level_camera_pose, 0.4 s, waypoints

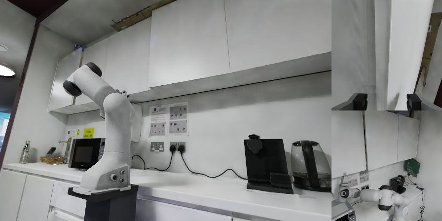R -365 -493 1341, 51 -83 23, -46 -49 -74, 46. Camera 158, -1 -25 97, 100 -3 0
R409377585551417523454451426046

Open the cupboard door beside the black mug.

R409377581552418523455450426033
